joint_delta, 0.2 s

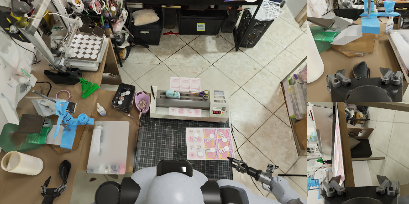R joints -90 21 3 64 97 -31 -78, 234 -398 -37, 51 81 -29, -15 -25 -96, 88. L joints 150 -69 -83 -102 -57 -14 37, 100 589 102, 86 6 -51, 8 -100 0, 85. Camera -16 42 1273, 45 3 -89, 2 -100 -2

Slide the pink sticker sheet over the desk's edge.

R519495472478502501490498 L500500500500500500500501
